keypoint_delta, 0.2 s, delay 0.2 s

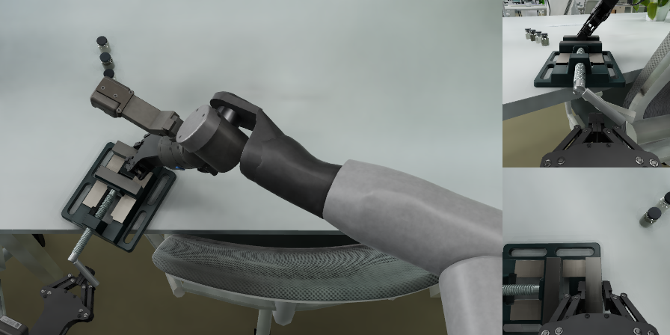R -189 821 358, -56 78 28, 45 0 89, 21. L -262 877 177, 46 5 88, 89 0 -46, 0. Camera 867, 0 93 38, 100 0 0

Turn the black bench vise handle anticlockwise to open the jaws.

R500500500503500506497500495 L523471490500500501500500501
